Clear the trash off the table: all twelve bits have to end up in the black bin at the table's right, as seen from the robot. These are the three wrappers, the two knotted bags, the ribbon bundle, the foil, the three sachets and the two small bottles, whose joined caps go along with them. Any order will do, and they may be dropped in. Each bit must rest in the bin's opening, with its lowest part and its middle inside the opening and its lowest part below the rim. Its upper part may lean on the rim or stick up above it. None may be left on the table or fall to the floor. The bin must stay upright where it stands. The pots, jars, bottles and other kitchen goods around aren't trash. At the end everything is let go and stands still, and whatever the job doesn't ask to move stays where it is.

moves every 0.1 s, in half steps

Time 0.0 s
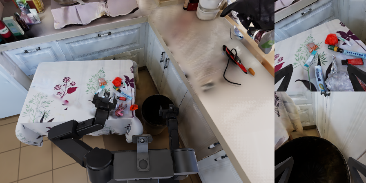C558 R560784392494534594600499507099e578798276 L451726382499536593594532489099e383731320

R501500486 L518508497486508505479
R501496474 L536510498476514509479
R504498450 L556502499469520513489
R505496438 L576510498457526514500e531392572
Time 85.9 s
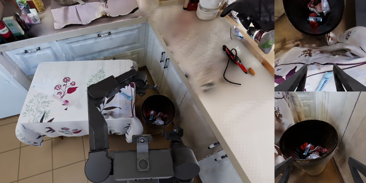C558 R563784352494534594600499506099e580785232 L507748398506600498473500404047e445682359

L365468516504544508500
L359476519502542508500e439482481
L397486519504528506500e459488486
L435488511504514504500
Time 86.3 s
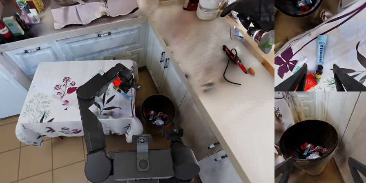C558 R563784352494534594600499506099e580785232 L482744401500600500448500415047e434679356

L476498501500510502500
hold
hold
L502504498
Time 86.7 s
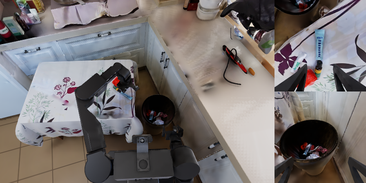C558 R563784352494534594600499506099e580785232 L480742402500600500446500416047e432680356

L504504498
L502504498
hold
L502532498
L502562498
L504582492
L502578492
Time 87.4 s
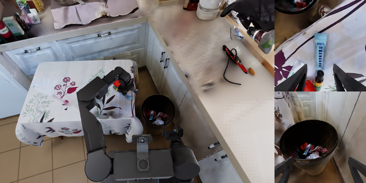C558 R563784352494534594600499506099e580785232 L481755402499600500446499416047e431690358

L502552492
L502534492e492522502
L500518496e496506500
L500512494
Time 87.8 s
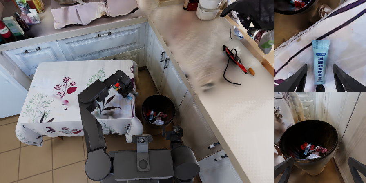C558 R563784352494534594600499506099e580785232 L481762402500600499446499416047e430696359

L500508496
L500508494
L500506494500502500495
L500506496502502500495
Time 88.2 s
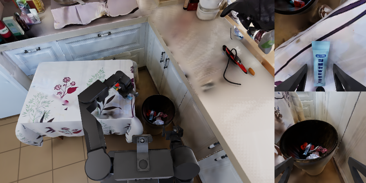C558 R563784352494534594600499506099e580785232 L481763402500600500446499416044e430697359

L498506496502502500492
L498504494500502500492e498494498
L498476492498502502492e504464496
L498446494500502504492
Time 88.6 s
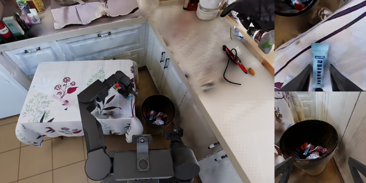C558 R563784352494534594600499506099e580785232 L481762401501600497447498415032e430694358

L502414502504502504492
L510388502506502502492
L516416505508504504492
L522452501504504504492
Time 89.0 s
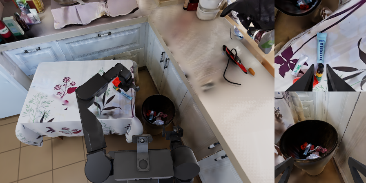C558 R563784352494534594600499506099e580785232 L483744401501600501446501416020e434679356

L514488497498502502494e524474497
hold
L496494506
L500488506
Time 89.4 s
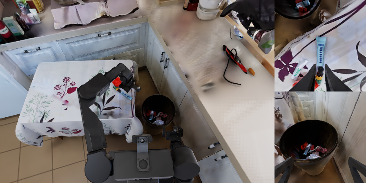C558 R563784352494534594600499506099e580785232 L484745401501600498446499416016e436677356

L500490504
L502494500
hold
hold
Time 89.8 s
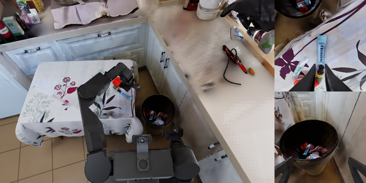C558 R563784352494534594600499506099e580785232 L484744401500600499446499416016e436677356

hold
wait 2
L490528502500500500533
L480558505502500500533
L484580497496500496520
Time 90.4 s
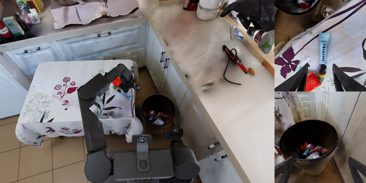C558 R563784352494534594600499506099e580785232 L483746403498600503445501417044e435680356

L482592489492498496500
L490564494
L500540494
L498526496
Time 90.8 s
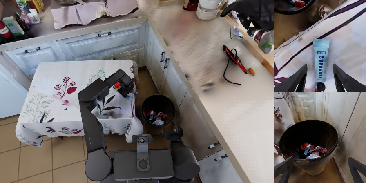C558 R563784352494534594600499506099e580785232 L481761402499600499445499416047e432692359

L498518496e494504500
L494516496e496498498
L492514494
L494510496
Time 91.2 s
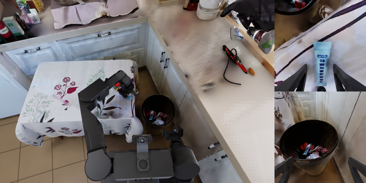C558 R563784352494534594600499506099e580785232 L482763402500600500446500416047e432693359

L494510496
L496508496500500500495
L496506496500500500495
L494504496500500500492
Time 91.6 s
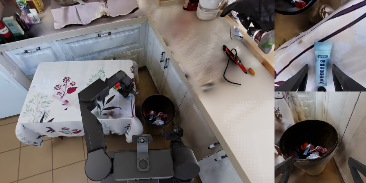C558 R563784352494534594600499506099e580785232 L482763402500600500446500416041e432693359

L494504498500500500492
L494504496498500500492
L494504498498500500492
L496504500500500500492
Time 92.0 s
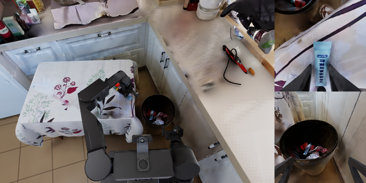C558 R563784352494534594600499506099e580785232 L481763402499600501446500416029e431693359

L498504500500500500492
L498504498498500500492
L498504498498500500492
L500502498500500500494
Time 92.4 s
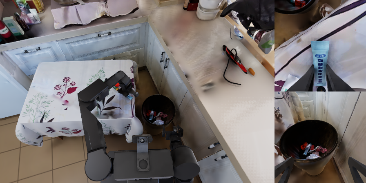C558 R563784352494534594600499506099e580785232 L481763402499600501446500416020e431693359

hold
hold
hold
L500502500500500500506
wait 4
L502474498
L502446500
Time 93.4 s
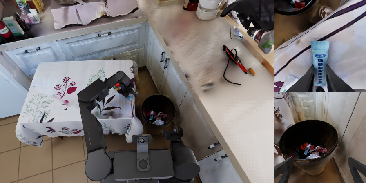C558 R563784352494534594600499506099e580785232 L481763402500600499446500416020e431693359

L504412502
L511378513506500500500
L515400517508500502500
L523440513506498502500
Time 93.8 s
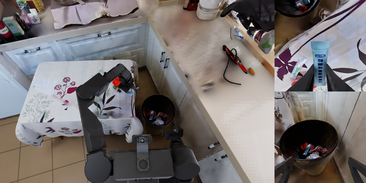C558 R563784352494534594600499506099e580785232 L483745401500600499445500416020e435677355

L514476509
L504488510
L501486512
L502486510
L504486510
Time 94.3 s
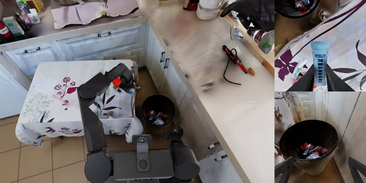C558 R563784352494534594600499506099e580785232 L484745400500600499445499416020e437676355

L502486510
L504492508
L504492504
L504492502
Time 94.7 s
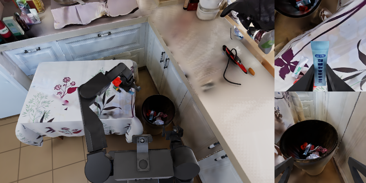C558 R563784352494534594600499506099e580785232 L484744401500600499446499416020e438676356

L502494502
hold
hold
hold
L532502498500488496500
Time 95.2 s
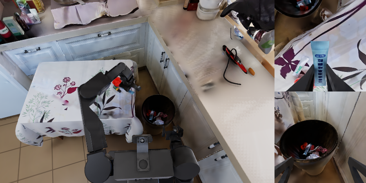C558 R563784352494534594600499506099e580785232 L485744402501600499448500414020e439675355

L566502495498476490500
L599512489500472492500
L621524484499464488500
L623544472495464488500
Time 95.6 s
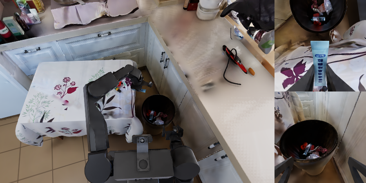C558 R563784352494534594600499506099e580785232 L504744403513599501472505404020e448671356

L621554472495464488500e535546522
L617564472493464484500e527566527
L628580462489464475500
L624580460491464482500
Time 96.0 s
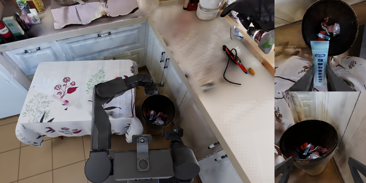C558 R563784352494534594600499506099e580785232 L531756403525596508512505401020e458682360

L626574460493466482500
L590558466493476488500e541564514
L558542469492488492500e521556511
L527518485496494494526
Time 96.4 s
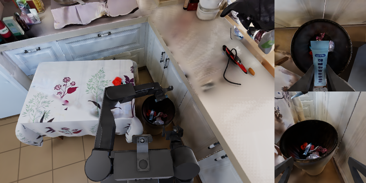C558 R563784352494534594600499506099e580785232 L548767398532594509529500404024e467691362

L504506494498500500526
L500498498500502500516
L502498496
L502498496
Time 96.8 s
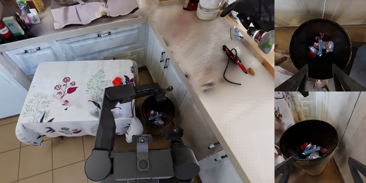C558 R563784352494534594600499506099e580785232 L548767398532594509530499405043e467692362

L502498496
hold
hold
hold
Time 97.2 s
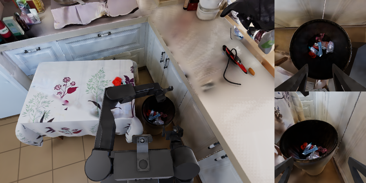C558 R563784352494534594600499506099e580785232 L548767398532594509530499404043e466692362

hold
hold
L472486509498490502540
L443470519496482504540
L406446530494474506540
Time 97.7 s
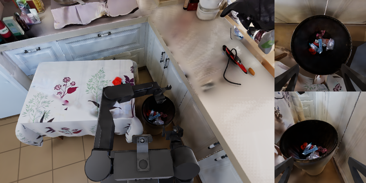C558 R563784352494534594600499506099e580785232 L542764399528595509537498407082e462690362

L384432544494466510523
L380430542492468510511e412468488
L386438537492468508500e419476486
L386448537492468506500
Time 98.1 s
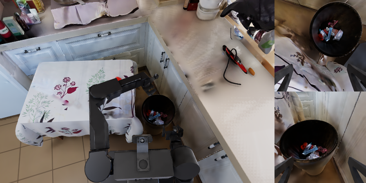C558 R563784352494534594600499506099e580785232 L521752407520597510557496418098e448684360

L378458536492468510500
L372462544494464510500
L368474548492464510500
L361484553492462510500
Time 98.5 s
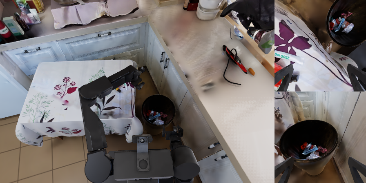C558 R563784352494534594600499506099e580785232 L494745414509599505575496433098e436679357

L359488557492460510500
L357492555492460510500
L357494555494458510500
L390498543496468506500e494494496
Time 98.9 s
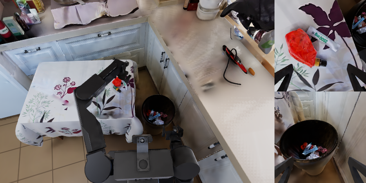C558 R563784352494534594600499506099e580785232 L469744423502600500589498454098e432680355

L422500530498478504500e502494498
L455496516500488506500
L482492509
L494494504
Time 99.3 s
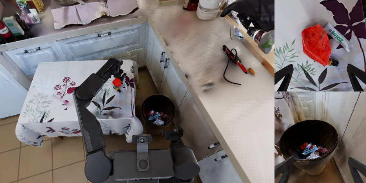C558 R563784352494534594600499506099e580785232 L462745426500600499592499460098e432679355

L494494504
L494494504
L496494504
L498496502
hold
